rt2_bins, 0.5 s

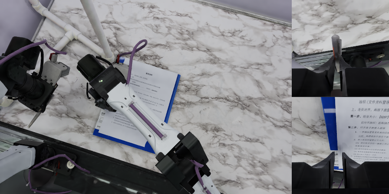R 224 155 44, 6 15 -99, 0 -99 -16, 18. L 153 343 100, -1 0 -100, -25 -97 1, 10. Camera 129 -11 748, 23 7 -97, 29 -96 0

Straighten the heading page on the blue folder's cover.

0 120 99 153 124 128 129 205 128 128 128 128 128 128 255
